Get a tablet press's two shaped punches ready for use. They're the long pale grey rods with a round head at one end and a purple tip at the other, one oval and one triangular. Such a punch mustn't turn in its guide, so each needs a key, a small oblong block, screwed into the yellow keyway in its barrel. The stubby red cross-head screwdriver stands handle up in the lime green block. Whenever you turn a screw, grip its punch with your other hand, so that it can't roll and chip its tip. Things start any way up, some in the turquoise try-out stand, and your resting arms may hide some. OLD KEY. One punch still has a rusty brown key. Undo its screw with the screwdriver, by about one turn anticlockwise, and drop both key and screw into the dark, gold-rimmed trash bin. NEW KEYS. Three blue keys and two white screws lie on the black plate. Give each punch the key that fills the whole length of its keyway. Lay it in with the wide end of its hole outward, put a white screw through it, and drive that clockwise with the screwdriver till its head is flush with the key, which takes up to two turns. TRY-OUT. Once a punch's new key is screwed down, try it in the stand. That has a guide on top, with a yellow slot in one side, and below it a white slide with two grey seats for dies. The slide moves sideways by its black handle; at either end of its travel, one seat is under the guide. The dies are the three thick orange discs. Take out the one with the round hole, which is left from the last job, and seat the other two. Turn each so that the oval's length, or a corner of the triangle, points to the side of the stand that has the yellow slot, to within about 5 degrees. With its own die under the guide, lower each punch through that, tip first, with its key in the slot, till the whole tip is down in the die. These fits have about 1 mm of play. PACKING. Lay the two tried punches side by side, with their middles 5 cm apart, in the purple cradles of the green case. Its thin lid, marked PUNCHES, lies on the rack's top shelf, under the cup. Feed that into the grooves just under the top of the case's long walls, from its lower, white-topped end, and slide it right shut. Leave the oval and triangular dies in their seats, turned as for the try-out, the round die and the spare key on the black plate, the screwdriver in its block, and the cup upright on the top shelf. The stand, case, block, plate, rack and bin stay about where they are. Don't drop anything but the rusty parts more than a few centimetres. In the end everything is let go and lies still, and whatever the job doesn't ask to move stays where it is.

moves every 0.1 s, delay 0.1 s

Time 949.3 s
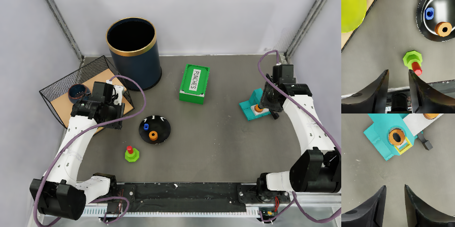C561 R591700366517585549594500467030 L440698347508590543598500482033

R503492510504502499500
R503492510504502499500
R503493509504502499500
R502495506503502499500
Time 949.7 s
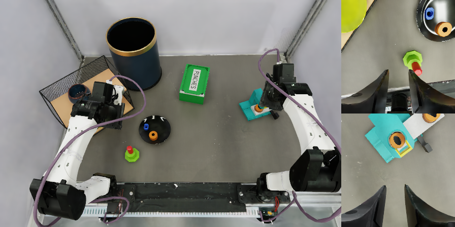C561 R591699368518584551594501466030 L440698347508590543598500482033

R502498502
hold
hold
hold
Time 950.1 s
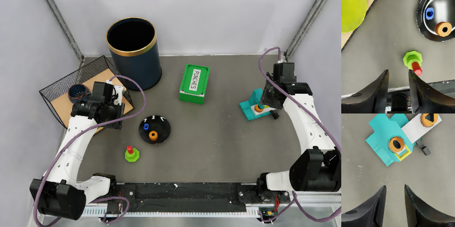C561 R592698369519583552594501465030 L440698347508590543598500482033

hold
hold
hold
hold
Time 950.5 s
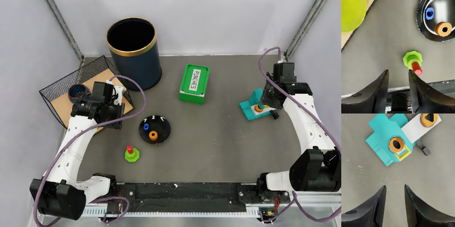C561 R592698369519583552594501465030 L440698347508590543598500482033

hold
hold
hold
hold
